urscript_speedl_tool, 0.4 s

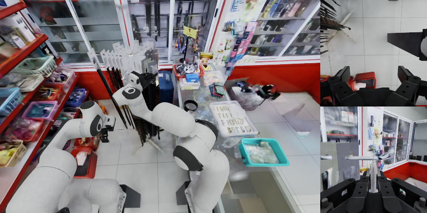R -43 535 715, 66 -1 75, 75 -3 -66, 9. L -365 812 395, 1 100 -2, 4 -3 -100, 85. Camera 1125, -1 78 62, 100 1 0

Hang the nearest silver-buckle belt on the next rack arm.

speedl(in_tool([-0.001, 0.000, -0.001, 0.00, 0.00, 0.01]), a=5) # right
rq_move(255) # right
speedl(in_tool([0.000, 0.000, 0.000, 0.00, 0.00, 0.00]), a=5) # left
rq_move(0) # left
